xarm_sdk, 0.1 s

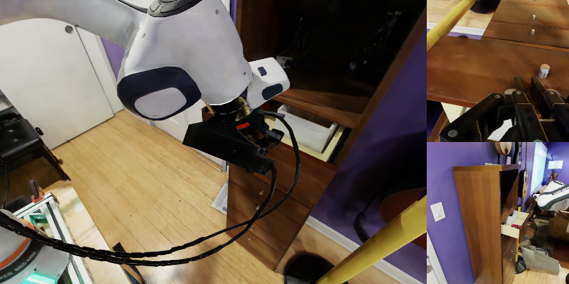R 530 -304 -32, 43 -13 -89, -10 98 -20, 16. Camera 225 -475 318, 49 53 -70, 71 -70 -3
arm.set_servo_cartesian([529.6, -304.0, -31.9, -167.7, 23.6, -168.9])
arm.set_gripper_position(153)

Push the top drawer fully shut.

arm.set_servo_cartesian([588.1, -299.4, -31.4, -164.3, 28.0, -167.3])
